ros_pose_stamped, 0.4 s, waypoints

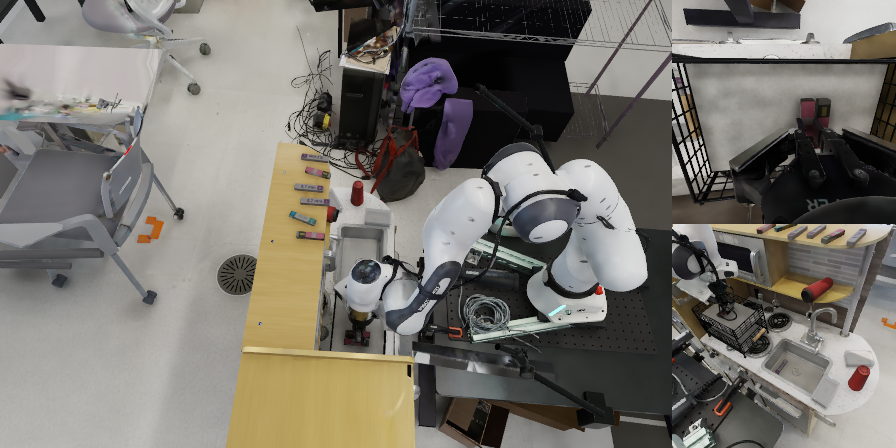R 558 175 151, 0 13 -99, -5 99 13, 17. Camera 572 594 1469, 6 -51 -86, -99 -12 0
pose: {position: {x: 0.5578, y: 0.1749, z: 0.1512}, orientation: {x: 0.023, y: -0.998, z: -0.063, w: 0.001}}
gripper: {position: 0.0167}

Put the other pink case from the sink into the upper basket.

pose: {position: {x: 0.5579, y: 0.1738, z: 0.1506}, orientation: {x: 0.014, y: -0.998, z: -0.055, w: 0.002}}
gripper: {position: 0.0000}
